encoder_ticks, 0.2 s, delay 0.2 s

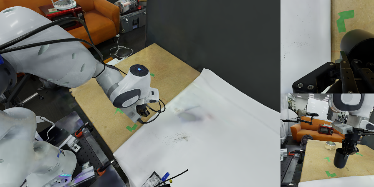R joints -26 7 18 -145 -3 153 -10, 454 -65 145, 0 0 -100, -5 100 0, 5. Camera 224 -339 848, 38 44 -82, 76 -65 0
1752,2129,2248,393,2011,3785,1934,5

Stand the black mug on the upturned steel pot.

1834,2066,2310,407,2048,3711,2048,0
